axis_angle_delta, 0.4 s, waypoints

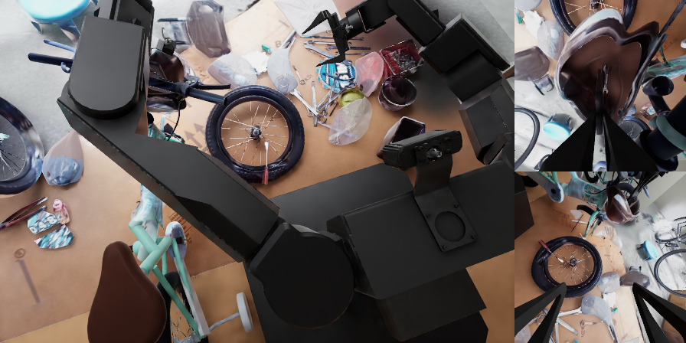R 533 -79 468, 13 82 -55, 82 23 52, 95. L 596 386 511, 13 3 -99, -86 50 -10, 10. Camera 36 256 1075, 29 -10 -95, -31 -95 0

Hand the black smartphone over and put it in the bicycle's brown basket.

right position: -0.9 -1.4 0.3; rotation: -0.02 -0.02 -1.00 1.4; gripper: 9.5
left position: 0.3 -0.2 -1.2; rotation: -0.04 0.73 0.68 0.8; gripper: 0.0
